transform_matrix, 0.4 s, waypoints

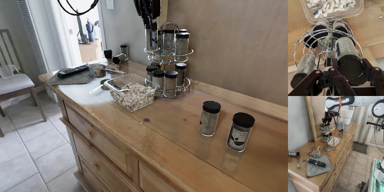R 734 -111 253, 20 -5 -98, 25 97 0, 44. Camera 283 -586 332, 58 66 -48, 75 -66 -2
matrix: -0.949 0.245 0.198 0.734 0.240 0.969 -0.050 -0.111 -0.204 0.000 -0.979 0.253; gripper: 0.044

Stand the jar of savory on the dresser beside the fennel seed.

matrix: -0.948 0.246 0.201 0.727 0.240 0.969 -0.050 -0.119 -0.207 0.000 -0.978 0.293; gripper: 0.004
